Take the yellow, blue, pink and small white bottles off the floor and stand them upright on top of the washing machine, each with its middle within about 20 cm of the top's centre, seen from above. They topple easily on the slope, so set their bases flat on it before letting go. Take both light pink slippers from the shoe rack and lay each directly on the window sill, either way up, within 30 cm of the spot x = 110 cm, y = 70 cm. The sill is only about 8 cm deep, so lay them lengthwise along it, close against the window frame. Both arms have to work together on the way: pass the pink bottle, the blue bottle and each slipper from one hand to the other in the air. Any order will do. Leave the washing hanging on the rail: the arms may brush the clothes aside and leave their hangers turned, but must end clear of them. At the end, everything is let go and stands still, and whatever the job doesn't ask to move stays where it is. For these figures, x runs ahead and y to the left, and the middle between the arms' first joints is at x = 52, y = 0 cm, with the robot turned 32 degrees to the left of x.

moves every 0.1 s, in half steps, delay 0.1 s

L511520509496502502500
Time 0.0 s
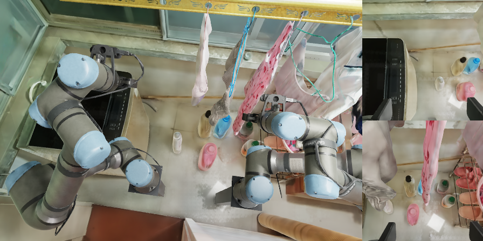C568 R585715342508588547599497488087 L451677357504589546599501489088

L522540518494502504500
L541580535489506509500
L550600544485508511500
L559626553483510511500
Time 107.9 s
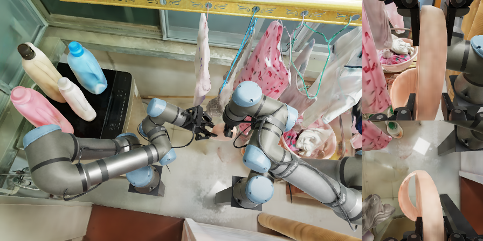C568 R553725331501600499483500401025 L546741333585551485484498401033

hold
hold
hold
hold
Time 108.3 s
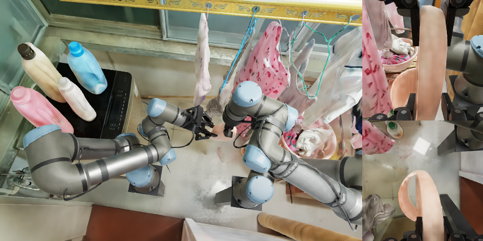C568 R553725331501600499483500401025 L546741333585551485484498401033

hold
hold
hold
hold
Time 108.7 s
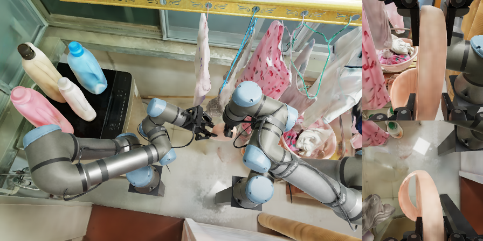C568 R553725331501600499483500401025 L546741333585551485484498401033

hold
hold
hold
hold
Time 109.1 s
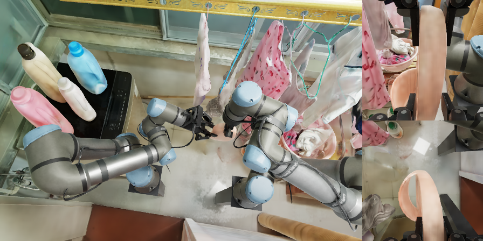C568 R553725331501600499483500401025 L546741333585551485483498401033

hold
hold
hold
hold
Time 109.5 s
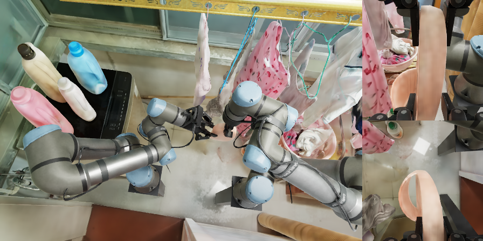C568 R553725331501600499483500401025 L546741333585551485483498401033

hold
hold
hold
hold
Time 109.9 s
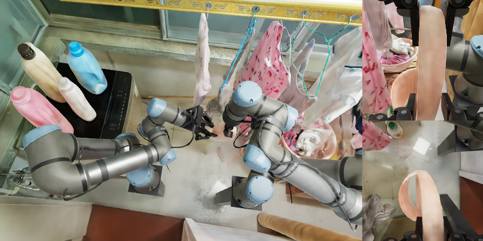C568 R553725331501600499483500401025 L546741333585551485483498401033

hold
hold
hold
hold
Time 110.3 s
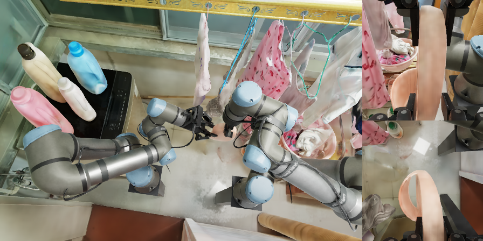C568 R553725331501600499483500401025 L546741333585551485483498401033

hold
hold
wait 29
R500500500500500500540 L502500502
R500500498500500500540 L502502502
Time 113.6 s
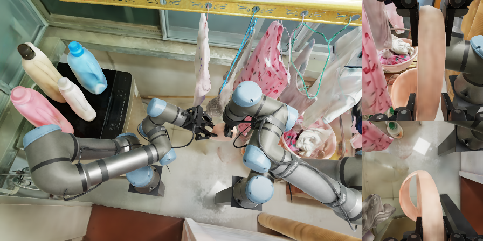C568 R553725332501600500483500401025 L546741333585551485483498401033

R500500498500500500540
R500500498500500500532 L498506502
R500490502500500500518 L480494504
R500480504 L462480507
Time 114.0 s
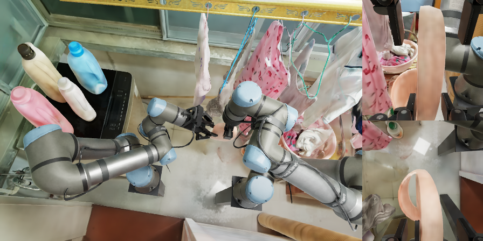C568 R553725331501600500483500401064 L546741333585551485483499401033

R499470506 L441476511502498502490
R500470504 L433484514
R500470504 L410520530507494509490
R500470504 L393548543511490513490
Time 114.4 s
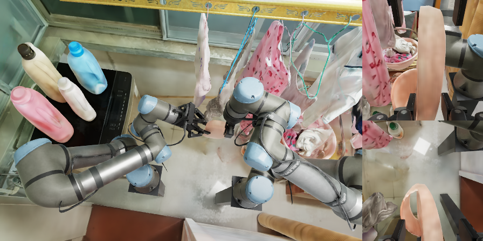C568 R553720332501600500483500401067 L536737335585552486484500401033

R498482504 L381576562520486520490
R500492502 L382586572524484522490
L385590586526480526490
L385590592528478526490
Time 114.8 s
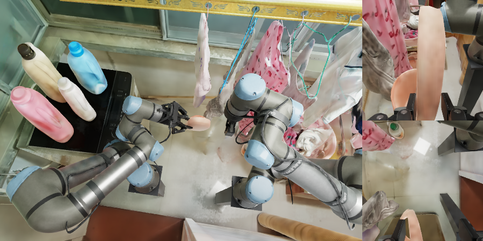C568 R553717333501600500483500401067 L518747345580561498491509401033

L390584601528478528490
L393578609531478530490
R502526498497504488500 L400566621531476530490
R504552498496510478500 L402558627531476530490
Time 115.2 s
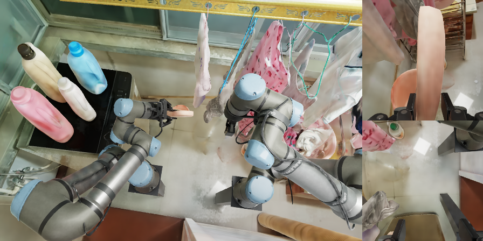C568 R554717333501600499483500401067 L496763365565572523503529404033

R510594495497516458500 L409548634531474530490
R513616493498520448500 L413542640531474530490
R517634489499522440500 L420532645532472527490
R517636489501524440500 L422528647532474527490
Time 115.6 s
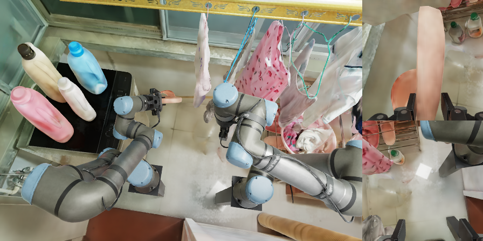C568 R555733332526596496473503404067 L480771390546575547510548413033

R521638486505522439500 L426522649532472527490
R523638486507520437500 L426520651532472527490
R527638488511518437500 L428518650534472525490
R529640490515516437500 L428518650536472525490
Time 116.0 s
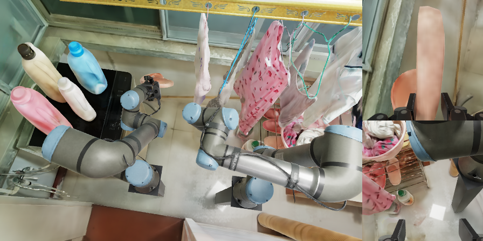C568 R559755330556583493465516408067 L469774414527570566514565425033

R536646497519514438500 L430518650538470525490
R540650503521512440500 L430518652538468525490
R546650516521510444500 L430518650542468525490
R548650524524506446500 L432520650544468526490
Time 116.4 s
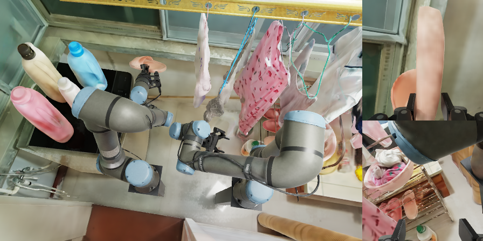C568 R565781329583556493467539414067 L456777441503554584515583446033

R553648536524502450500 L434526646546466526490
R557648539526500452500 L436528644546464526490
R560644541525498458500 L443538637546466522490
R562644541527496460500 L449544631546468520490
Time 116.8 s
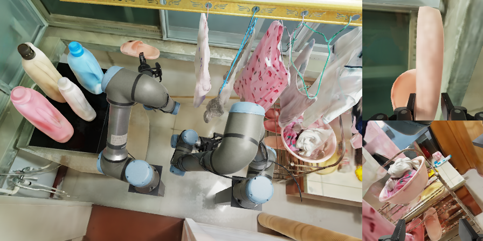C568 R575811335597524498483562423067 L443780472475522594508598479033

R560644541525492464500 L467558611533476515490
R560646543525490464500 L478562596523482510490
R558648541525486468500 L496562569508492505490
R558648541526484470500 L500554552
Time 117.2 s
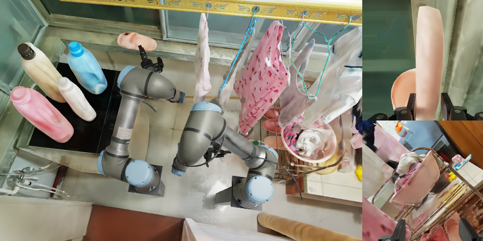C568 R586837343600501505502575434067 L438789492461500592500600500033

R555650538524482472500 L502534524
R553650536524480474500 L501516510
R551652532524476476500 L498504498
R551652530522472478500 L500504498
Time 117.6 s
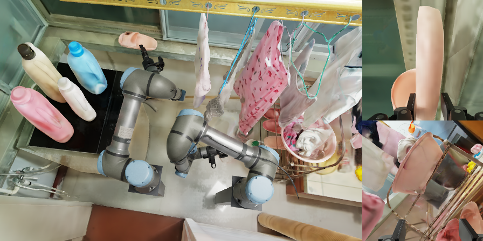C568 R596864350597482515523582448067 L438794497460499592500600501033

R553650536523476484500 L500504498
R556648542523482488500
R565638557528496500500
R572630566529506508500
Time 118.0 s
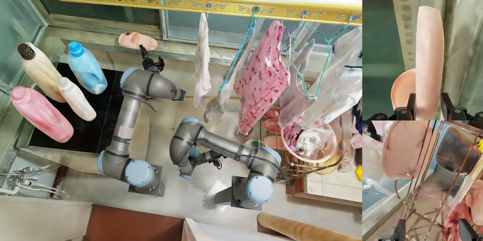C568 R605891356592470524537586464067 L438794497460499592500600501033

R583612581534522519500
R590604589534530523500
R604586592534540525500
R614574591532542525500
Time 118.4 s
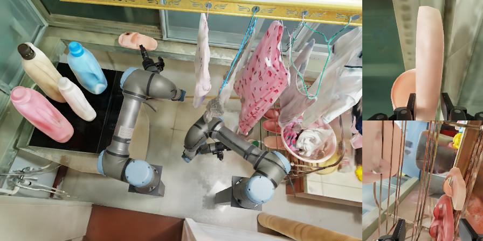C568 R617909369597476509526594477067 L438795497460499592500600501033

R629556580532546523500
R639546573530546522500
R638530547523540516500
R635520529517534515500
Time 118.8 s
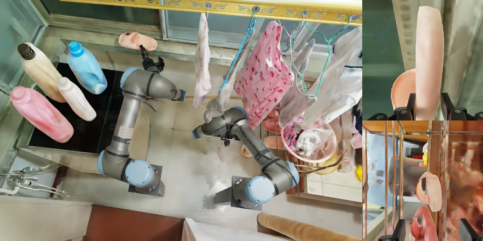C568 R643921385597494476505600494067 L438795497460499592500600501033

R602508500509518507500
R576502492504508504500
R533498489
R516500497
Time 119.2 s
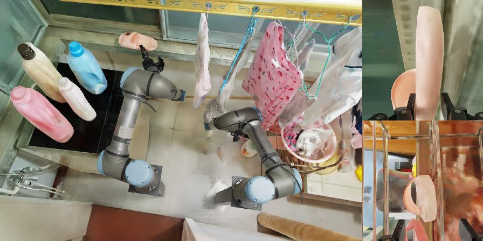C568 R660923386594499465500600499067 L438795497460499592500600501033

hold
hold
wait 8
R521496486 L500512506498504498490
R544492474 L503526510498508498490
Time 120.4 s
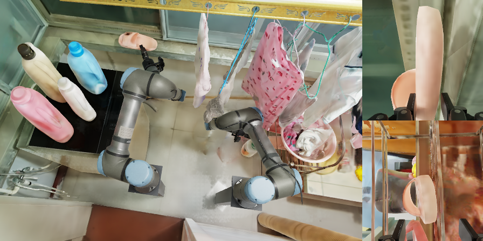C568 R661923386594500465500600499067 L438795497460499592500600501033

R563494467 L501532510498508498490
R566498472 L501530508
R558502479 L498516504
R551500482 L500506502
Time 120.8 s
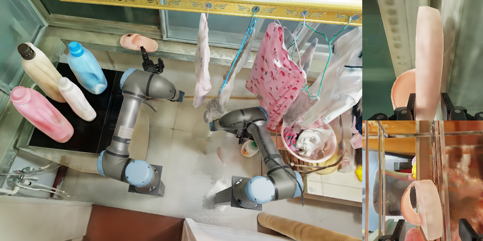C568 R670922381594500465500600499067 L438800498464501593500600499033

R527500488 L500500500500500500527
R513500493 L500498500500500500527
R500500498500500500460 L500498500502500500527
R500500500500500500460 L500498500502500500521
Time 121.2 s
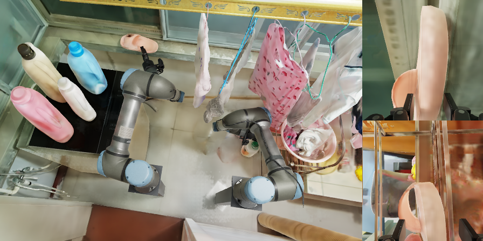C568 R676922379594500465500600499067 L438801498464500593500600500039

R500500498500500500460 L508492477502500500508
R500500498500500500460 L516488456
R500500498500500500468 L523484442
R500500500500500500471 L522482446
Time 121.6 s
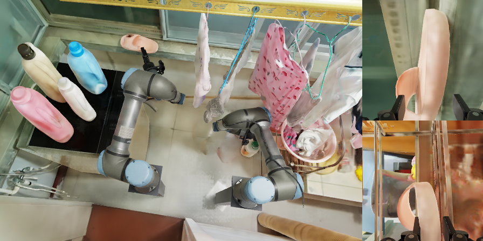C568 R676922379594500465500600500029 L440800493464500593500600500060

R500500500500500500471 L513488467
R500500500500500500471 L507492485
L500496500
hold
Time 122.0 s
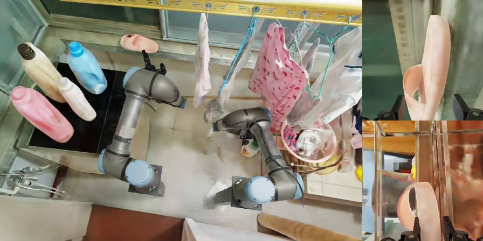C568 R676922379594500465500600500029 L442798488464500593500600500060

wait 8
R496480500
R492462501
R464456501
R438468503
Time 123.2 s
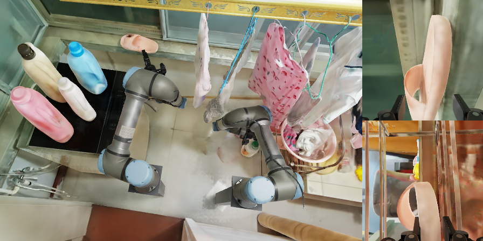C568 R675918379594500465500600500029 L442798488464500593500600500060

R404484502
R388492503
R374498502
R370498505
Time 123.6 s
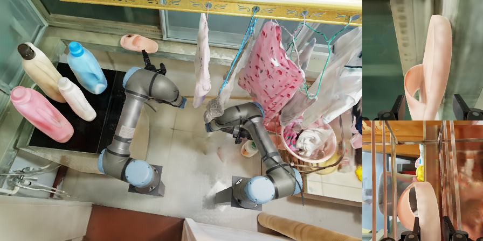C568 R658915379594500465500600500029 L442798488464500593500600500060

R368498505
R368496505
R367496495498494496490
R366498487496490494490
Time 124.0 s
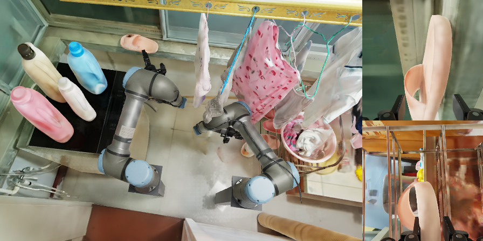C568 R634915380594500465500600500029 L442798488464500593500600500060

R378494452491472483490
R389490423486458475490
R415470395483446467490
R431458391481444469490
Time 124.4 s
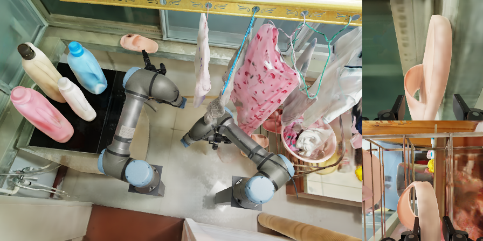C568 R612913372598488484512599495029 L442798488464500593500600500060

R449424392484452479490
R451400398485458489490
R457368421491482507490 L517490487497510492500
R457358443492496519490 L532482471495520486500
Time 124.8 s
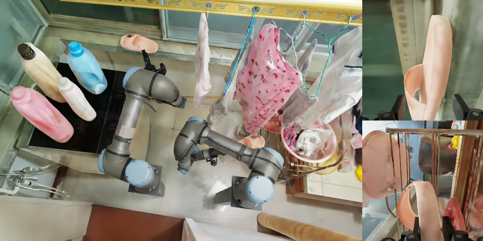C568 R603902355596476511525597492029 L442798488464500593500600500060

R455350462493514531490 L557466443490534475500
R451350466493518535490 L570460428485540469500
R443350471493520537490 L583450411483544463500
R441352471493518539490 L585448407481544461500
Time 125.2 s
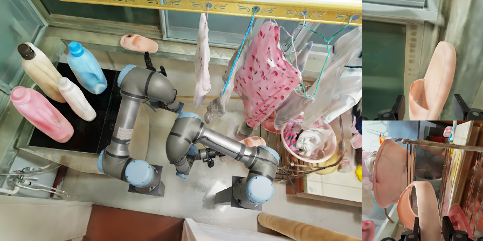C568 R594872346600495508506599486029 L452792478485510598515598492060

R437352469491514541490 L586446397481544461500
R437354469492512543490 L585444391479544462500
R437354469490508543490 L583444385477544464500
R439354471490506545490 L582444381477544464500
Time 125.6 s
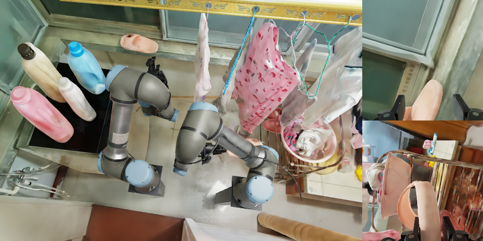C568 R584848341599517499483597482029 L466783462512521597532592476060

R442352473488500547490 L580444377475542466500
R442350475488498547490 L580444375475540466500
R444350479486490549490 L578444373475540468500
R446348482484486549490 L576446371475540468500
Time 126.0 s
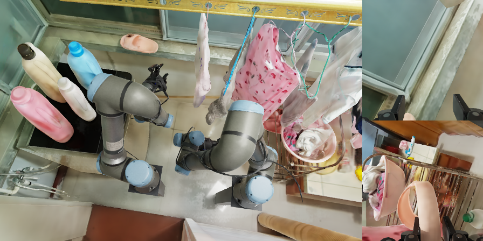C568 R572819335588548496453585475029 L483771437546529584541576451060

R453346488482478550490 L573448369475540470500
R455344490478474550490 L571446368473538470500
R461348491476468548490 L571448368474538472500
R465352491472464547490 L569448366472538474500
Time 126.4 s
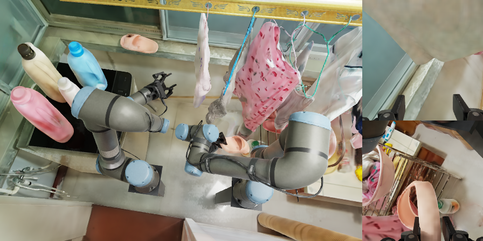C568 R563791333569572499434563458029 L496761414570530565540559430060

R473358490471458541490 L569452366472538476500
R477360490469456539490 L569452364472538476500
R485366489471454537490 L569454362470538478500
R487370491471452535490 L567456362470540480500
